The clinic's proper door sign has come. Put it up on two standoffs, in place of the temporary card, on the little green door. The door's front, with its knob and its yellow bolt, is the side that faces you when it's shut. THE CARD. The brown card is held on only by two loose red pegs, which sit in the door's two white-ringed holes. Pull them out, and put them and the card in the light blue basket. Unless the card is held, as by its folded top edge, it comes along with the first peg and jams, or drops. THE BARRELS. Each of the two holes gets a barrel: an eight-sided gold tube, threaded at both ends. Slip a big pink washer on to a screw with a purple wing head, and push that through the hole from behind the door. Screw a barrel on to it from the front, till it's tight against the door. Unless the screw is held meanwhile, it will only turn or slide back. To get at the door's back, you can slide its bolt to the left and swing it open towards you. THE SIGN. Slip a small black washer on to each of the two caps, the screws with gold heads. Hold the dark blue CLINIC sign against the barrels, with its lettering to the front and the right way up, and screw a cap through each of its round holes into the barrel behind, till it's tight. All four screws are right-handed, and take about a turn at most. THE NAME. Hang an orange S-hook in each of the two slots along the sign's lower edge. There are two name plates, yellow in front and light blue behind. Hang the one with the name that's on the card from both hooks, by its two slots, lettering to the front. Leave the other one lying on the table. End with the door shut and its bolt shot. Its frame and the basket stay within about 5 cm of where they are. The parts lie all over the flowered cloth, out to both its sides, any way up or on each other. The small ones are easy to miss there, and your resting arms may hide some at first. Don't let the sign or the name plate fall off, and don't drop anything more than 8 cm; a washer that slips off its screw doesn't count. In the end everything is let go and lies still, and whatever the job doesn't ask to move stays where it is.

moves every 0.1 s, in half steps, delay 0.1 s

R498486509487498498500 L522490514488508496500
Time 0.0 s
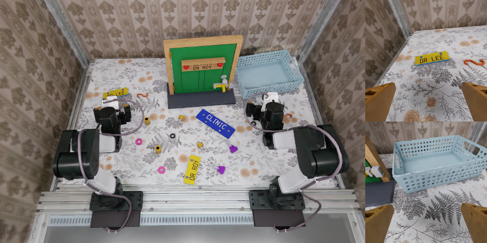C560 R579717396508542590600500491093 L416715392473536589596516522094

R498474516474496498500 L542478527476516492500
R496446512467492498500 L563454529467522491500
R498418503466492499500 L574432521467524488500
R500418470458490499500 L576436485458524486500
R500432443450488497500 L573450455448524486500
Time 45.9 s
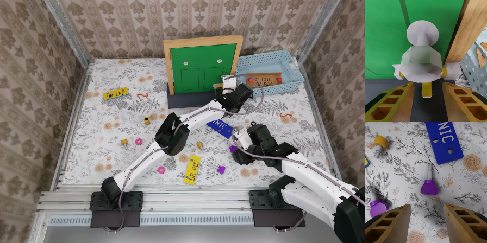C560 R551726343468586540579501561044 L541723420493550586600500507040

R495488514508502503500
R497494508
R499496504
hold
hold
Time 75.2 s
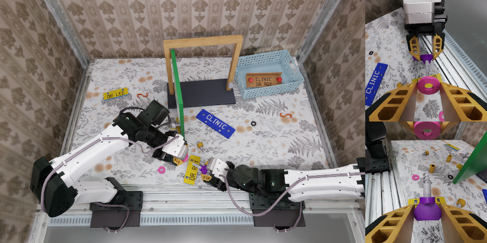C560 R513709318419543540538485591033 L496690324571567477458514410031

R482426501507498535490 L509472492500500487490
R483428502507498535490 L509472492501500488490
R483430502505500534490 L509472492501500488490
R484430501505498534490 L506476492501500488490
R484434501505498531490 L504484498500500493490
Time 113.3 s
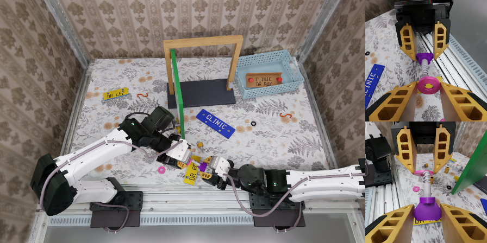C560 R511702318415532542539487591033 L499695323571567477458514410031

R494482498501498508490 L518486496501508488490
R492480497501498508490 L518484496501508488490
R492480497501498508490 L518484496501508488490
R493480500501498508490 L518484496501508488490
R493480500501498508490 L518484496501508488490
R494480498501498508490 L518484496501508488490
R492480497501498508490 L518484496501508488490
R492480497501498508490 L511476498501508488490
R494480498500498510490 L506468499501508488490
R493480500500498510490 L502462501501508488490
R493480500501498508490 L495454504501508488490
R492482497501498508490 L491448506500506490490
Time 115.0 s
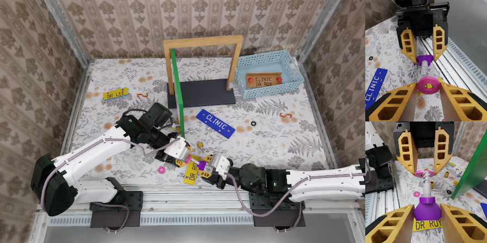C560 R510698318413527542540488591033 L499691323573564475455516412031

R503512500 L500482500
R503512500 L502482501
R501512498 L503484502
R503512500 L504486501
R503512500 L506486502
R503512500 L507488500
R503510500 L509488502
R503512500 L510490500
R503512500 L510490500
R503510500 L512490501
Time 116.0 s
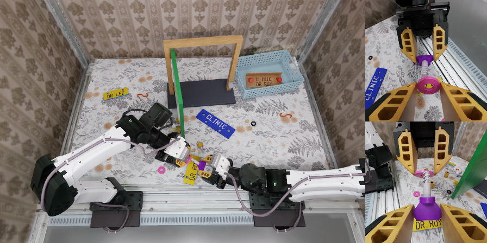C560 R510698318413527542540488591033 L499692323572564475456515411031

R503510500 L513490500502502494490
R503510500 L513490500502502494490
R503508500 L516490499500502493490
R503508500 L516490499502504491490
R502506501 L516488499502504491490
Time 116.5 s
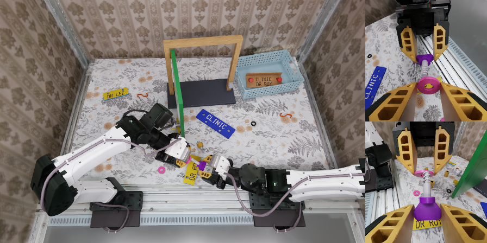C560 R510699318414528542540488591033 L499692323572565476457514411031

R500504500 L516488499502504491490
R500504500 L516486499502504491490
L516486499502504491490
L516486499502506491490
L516486499501506488490
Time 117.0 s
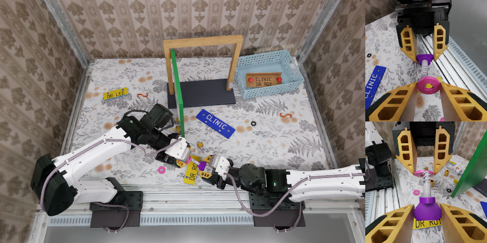C560 R510699318414529542540488591033 L499693323571566476457514411031

L516486499501506488490
L516484499501506488490
L516484499501506488490
L516484499501506488490
L516480499501506488490
L517476498501506488490
L520470497501506488490
L520466497501506488490
L520466497501506488490
L520466497501506488490
L520466497501506488490
L520466497501506488490
L520466497501506488490
L520466497501506488490
L520466497501506488490
L520466497501506488490
L520466497502506487490
L520466497502508487490
L520466497502508487490
L520466497502508487490
L520466497502508487490
L520466497502508487490
L520466497502508487490
L520466497502508487490
L520466497502508487490
L520466497502508487490
L520466497502508487490
L520466497502508487490
L520466497502508487490
L521466496502508487490
L520466497502508487490
L520466497502508487490
L520466497502508487490
L520466497502508487490
L520466497502508487490
L520466497502508487490
L520466497502508487490
L520466497502508487490
L520466497502508487490
L520466497502508487490
L521470496502508487490
L521474496502508487490
L520476497502508487490
L520480497502508487490
L520484497502508487490
L520486497502508487490
L518490496502508487490
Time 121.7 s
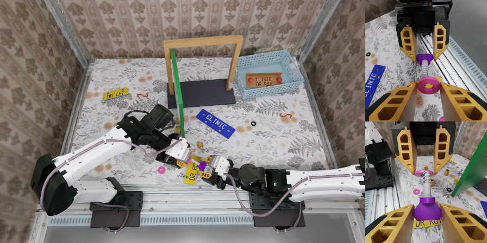C560 R510700318414530541540488591033 L499693322571567476458513410031

L518492496502508487490
R500496500 L518490496502508487490
R497492500 L518486496501508488490
R497490500 L518484496501508488490
R497490500 L518484496501508488490
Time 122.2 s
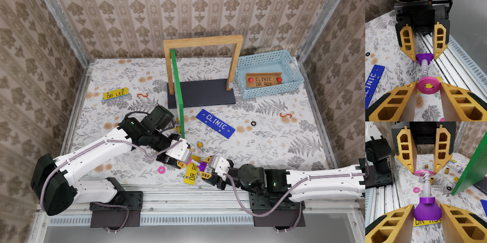C560 R511701318415531541539487591033 L499694322571566477457514411031

R497490500 L518484496501508488490
R497490500 L518484496501508488490
R497490500 L518484496501508488490
R497490500 L518484496501508488490
R497490500 L511476498501508488490
R497490500 L506468499501508488490
R497490500 L502460501501508488490
R497490500 L495454504501506488490
R497490500 L491448506500506490490
L486446505500506490490
L492454501499506492490
R503512500 L494466501499504494490
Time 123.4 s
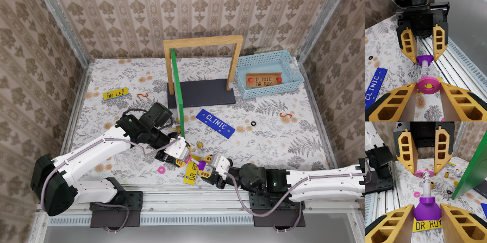C560 R510698318413527542540489591033 L499691323572565475456516412031

R504518501500500493490 L496476499
R506518499500500493490 L499478502
R506518499500500493490 L502480501
R506518499500500493490 L502482501
R506518499500500493490 L502484501
R504516498500500493490 L503484502
R504516498499500494490 L504486501
R503512500 L505486504
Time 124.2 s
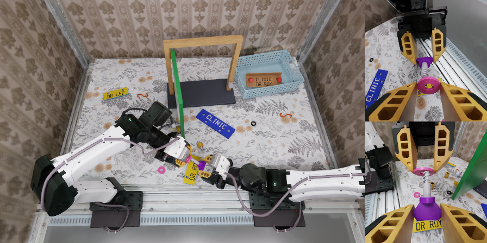C560 R510698318413527542540489591033 L499690322572564474454516412031

R503508500 L506488505
L505488506
L507488508
L507490508
L506490509
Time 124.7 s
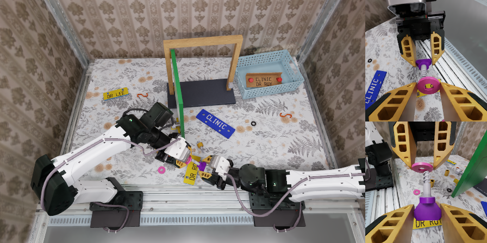C560 R510700318414529541540488591033 L499690321572564473454515413031

L506492509
L506494509
L506494509
L504494508
L503494510
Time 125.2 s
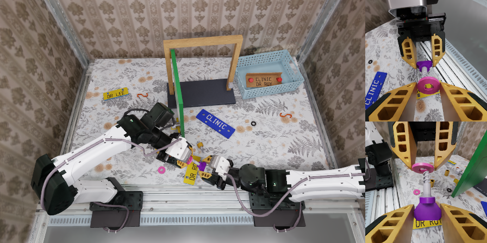C560 R510700318414529541540488591033 L500690321573563473454516413031

L501494508
L500494510
L501496508
L501496508
L501494506
L501494506
L500494503
L500494503
L500494503
L500494503
L500494503
L500494503
L500494503
L502496501
hold
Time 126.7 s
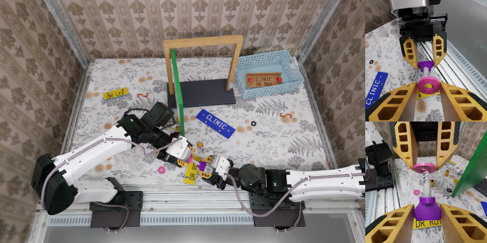C560 R510700318414528541540488591033 L501689322573563473454516413031

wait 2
L502498501
L503498500
L504498501
L504500501
L504500501
L504502501
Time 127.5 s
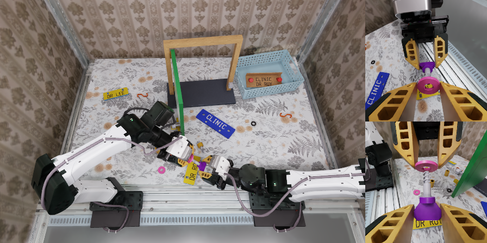C560 R510700318414528541540488591033 L501688322574562474455517412031

L503504500
L503504500
hold
hold
hold
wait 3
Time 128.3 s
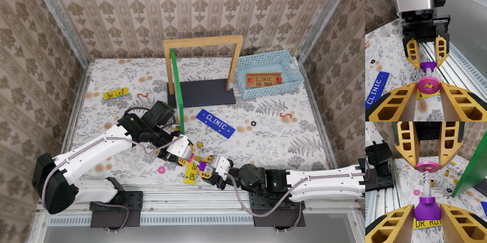C560 R510700318414528541540488591033 L501689323573563474455516412031

hold
L501502498
L502502497
L502504497
L502504497
L501506498
L501506498
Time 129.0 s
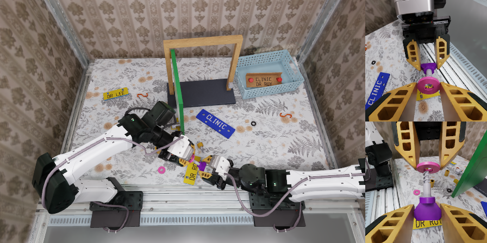C560 R510700318414528541540488591033 L502689322574563474455517412031

L501508498
L502510497
L502510497
L502510497
L502510497
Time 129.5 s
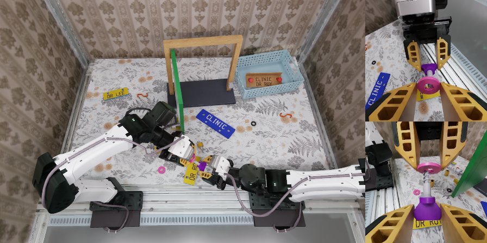C560 R510700318414529541540488591033 L502689322574563474455517412031

L504512495
L504512495
L504512495
L504510495
L504510495
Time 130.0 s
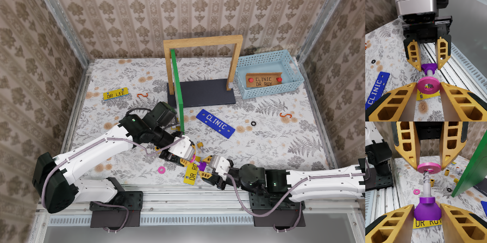C560 R510700318414529541540488591033 L502689322573563475456516412031

L504510495
L504510495
L504510495
R497496500 L504508495
R497492500 L502504497
R497492500 L502504497
R497492500 L502504497
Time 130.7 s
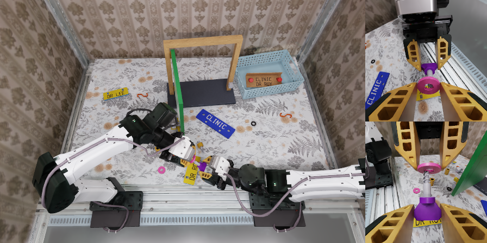C560 R511701318414530541539487591033 L503690322573563475456517412031

R497492500 L500502497
R497492500 L497500498
R497492500 L497500498
R497492500 L497502498
R497492500 L495502496
R497492500 L495502496
R497492500 L494504495
R497492500 L494504495
R497492500 L492504494
R497492500 L492504494
R497492500 L492504494
R497490500 L490504493
R497490500 L492504491
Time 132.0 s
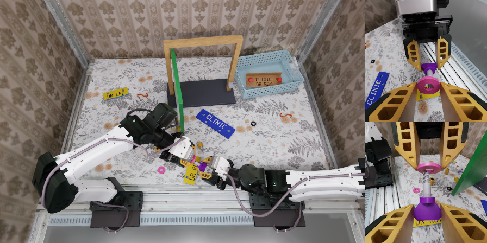C560 R511701318414530541539487591033 L503690322573563475456517412031

R497490500 L494506491
R497490500 L494506491
R497490500 L496506492
R497488500 L496504492
R497488500 L496504492
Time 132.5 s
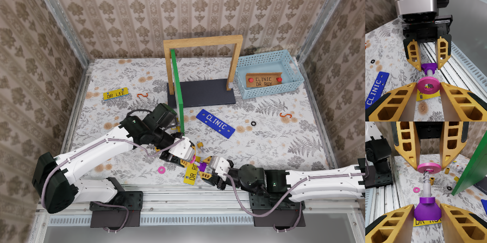C560 R511701318414531541539487591033 L503690322574563475456517412031

R497488500 L496504492
R497488500 L496504492
R497488500 L496504492
R497488500 L496504492
R497488500 L496504492
R497488500 L496504492
R497488500 L493502492
R497488500 L490500493
R497488500 L490500493
R497486500 L489502492
R497488500 L489502492
R497488500 L487504490
R497488500 L487504490
R497488500 L486506489
R497490500 L486508489
R497490500 L486510489
R498492499 L484510488
R498492499 L484510488
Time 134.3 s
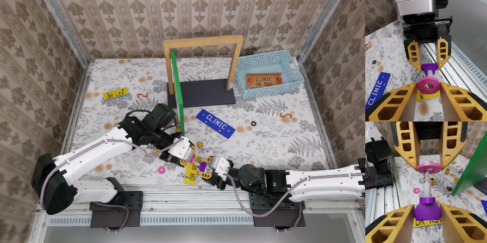C560 R511701318414530541539487591033 L503690322575562476456518412031

R498492499 L487512488
R499492502 L487514488
R499492502 L490516487
R499492502 L490516487
R499492502 L490516487496502505490
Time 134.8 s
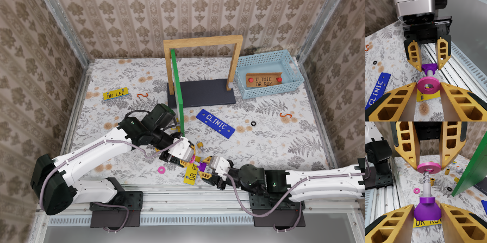C560 R510701318414530541539488591033 L502690322575562476456519412031

R499492502 L490516487496502505490
R499492502 L490516487495502504490
R499492502 L490516487494502505490
R499492502 L490516487494502505490
R499492502 L490516487494502505490
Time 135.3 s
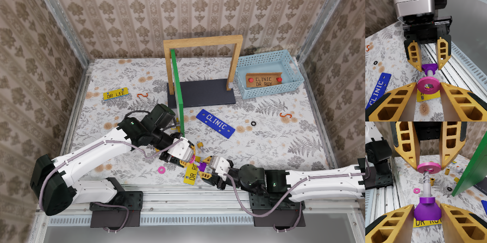C560 R510701318414530541539488591033 L502690322575561476456520412031

R499492502 L490516487494502505490
R499492502 L490516487494502505490
R499492502 L487514488495502506490
R499492502 L486512489495502506490
R499492502 L484512488494502505490
R499492502 L484514488494502505490
R499492502 L482514487495502506490
R499494502 L482516487495502506490
R499494502 L482516487495502506490
R499494502 L481516486495502506490
R499494502 L481518486495502506490
R498494499 L481518486495502506490
R498494499 L481518486495502506490
R500494500 L479518484495502506490
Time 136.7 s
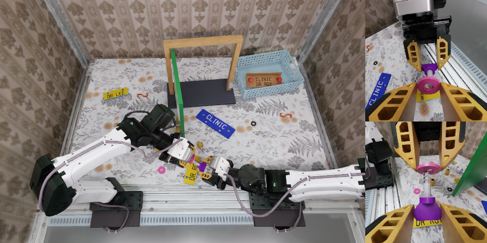C560 R510701318414530541539488591033 L502690322576561476456520412031

R499494502 L481520486495502506490
R499494502 L482520484494502508490
R499494502 L485520484494502508490
R500496500 L485522484494502508490
R500496500 L485522484494502508490
R499496502 L485522484494502508490
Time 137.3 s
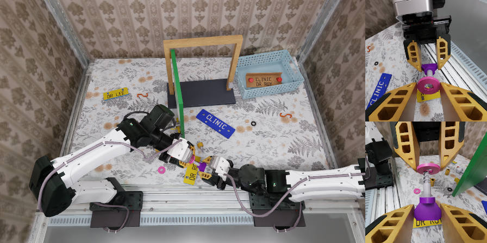C560 R510701318414530541539488591033 L502690322576561477456521412031

R499494502 L485522484493502510490
R499496502 L485522484493502510490
R499496502 L485522484493502510490
R500494500 L485522484493502510490
R499494502 L485522484493502510490
R499496502 L485522484493502510490
R499496502 L481514488493502510490
R499494502 L476504492493502510490
R500494500 L471496496493502510490
R500496500 L467488498493502510490
L466482499493502510490
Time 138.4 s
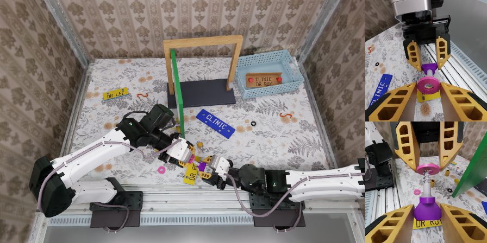C560 R510699318413527541539488591033 L502689322577560476456522413031

R504512501500500493490 L463484503492500511490
R506524499498500489490 L468498499492498514490
R507534498498498486490 L474510498494498515490
R508538499499498484490 L483512492495498514490
R508538499499498484490 L488512493496498512490
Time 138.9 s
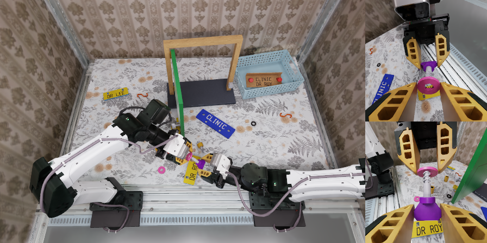C560 R509695318412523542541490591033 L500686323577559475455521413031

R508538499499498484490 L489514494496498512490
R508536496499498484490 L490516493494498511490
R507536498498498486490 L492514491494498511490
R507530498498498489490 L492512491496498509490
R506526499500500490490 L492512494496496509490
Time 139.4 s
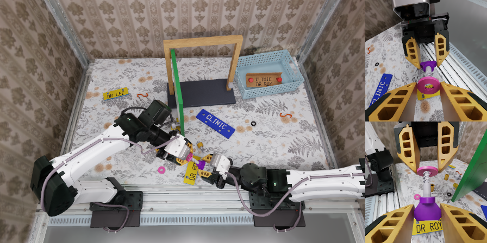C560 R509697318412525541540489591033 L500687323575560474454520413031

R506522499499500492490 L492512497497496508490
R504518501500500493490 L491512498497496508490
R504514501 L491512498497496508490
R502510501 L491512498497496508490
R502508501 L494514498495496506490
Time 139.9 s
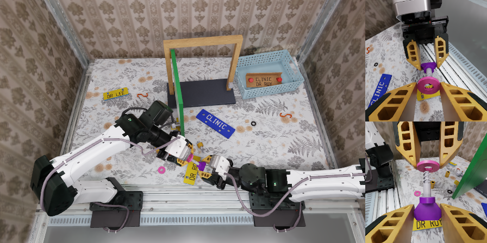C560 R510699318413528541539488591033 L501687322575561474454520413031

R502506501 L492514497495496506490
L494510498496496505490
L493506500
L493504500
L493504500
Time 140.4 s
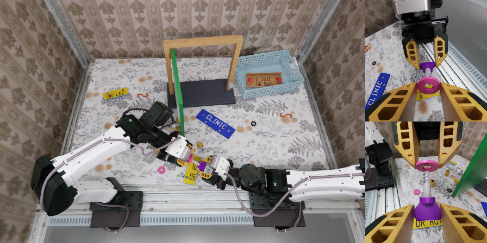C560 R510700318413529541539487591033 L501688322575561474455518413031

L493504500
L493502500
L494502498
L494500498
L494500498
L495500496
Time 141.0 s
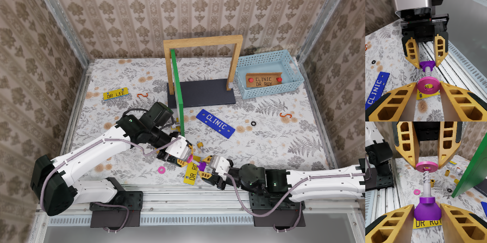C560 R510700318413529541539487591033 L500689322574562474455517412031

L496500495
L496500495
L497498498
L497498498
hold
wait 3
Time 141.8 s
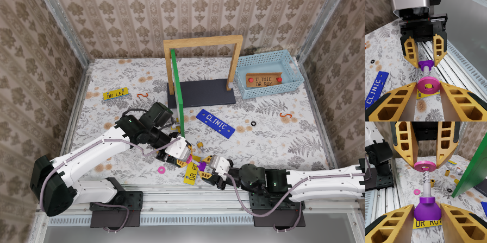C560 R510700318414529541539487591033 L500689322574562474455516412031

hold
L502498501
L504498501
L504498501
L506498502
L508496503
L508496503
L508496503
L508496503
L509496502
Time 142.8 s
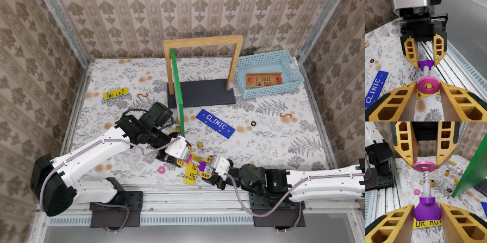C560 R510700318413529541539487591033 L500689322574562474456516412031

L508496503
L508496506
L507496508
L508496506
L506494505
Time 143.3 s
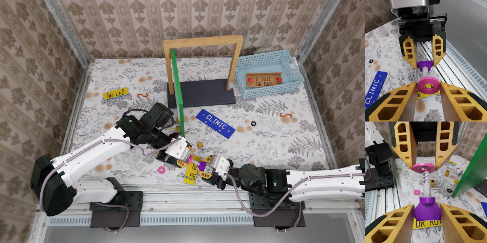C560 R510700318413529541539488591033 L500689321573563474455515412031

L506494505
L505496504
L505498504
hold
hold
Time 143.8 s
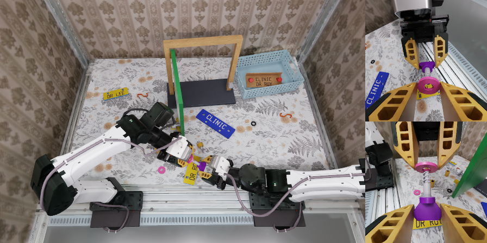C560 R510699318413529541539488591033 L501689322574562474455516412031

hold
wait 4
L501502498
hold
L504502498
L503504500
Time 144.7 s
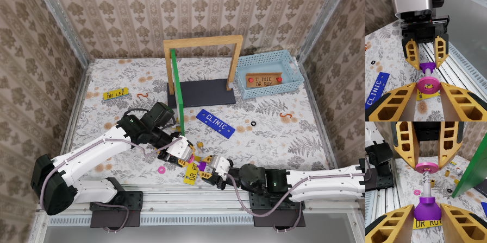C560 R510699318413529541539488591033 L501689322574562474455517412031

L503504500
hold
L500504500
L498504499
L498504499
L498504499
L498504499
L498504499
L498504499
hold
L498504499
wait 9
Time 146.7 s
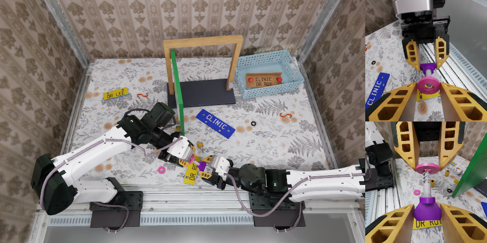C560 R510700318413529541539488591033 L502689322574562474455517412031

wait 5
L500502500
hold
hold
hold
hold
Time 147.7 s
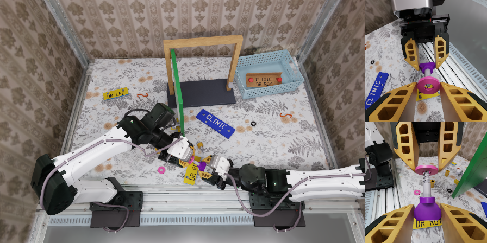C560 R510700318413529541539488591033 L502689322574562474455517412031

hold
L500500500
L501502498
hold
L502502497
L502502497
L502502497
L503502500
L503502500
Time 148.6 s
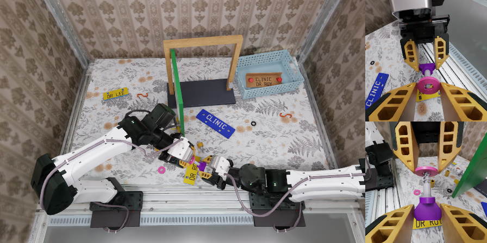C560 R510700318413529541539488591033 L502690321574562474455517412031

hold
hold
hold
hold
L507506498499502502490
L512510497
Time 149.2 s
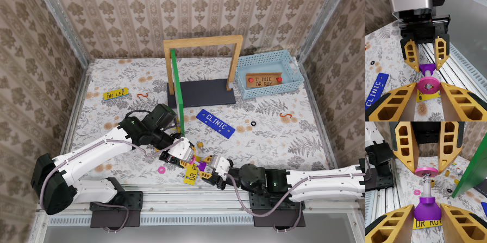C560 R510700318413529541539488591033 L502690321574562474455517412031

L516514495
L515512496
L511508498
L511508498
L511508498
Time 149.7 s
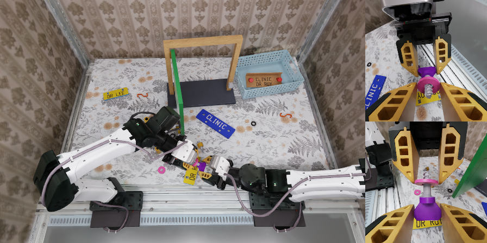C560 R510700318413529541539488591033 L505692320573563473454516413031

L511508498
L511508498
L513508500
L511506498
L507504500
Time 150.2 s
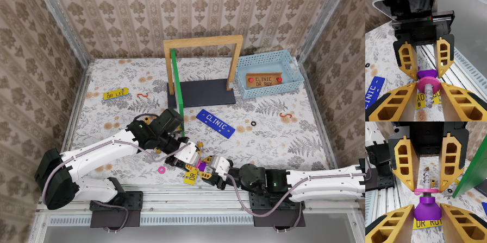C560 R510700318413529540539488591033 L507694320573563473454516413031

L504502501
hold
hold
L502498501501500498518
L500500503501500498518
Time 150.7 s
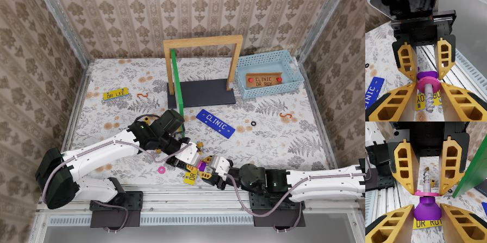C560 R510700318413529540539488591033 L508694319573563473454516412032

L502500501501500498516
hold
hold
hold
hold
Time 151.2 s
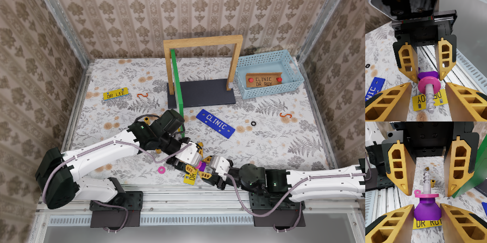C560 R510700318413529540539488591033 L508695320574562474454517413047

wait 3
R495492516509500494490 L475486514502498504500
R492484534520502487490 L451474526505498506500
R487476540525500484490 L439466529505500506500
R482464541532496481490 L437480538513500512500
R481458543534492478490 L441500536518504519500
R484468538531492478490 L449514532519504522500
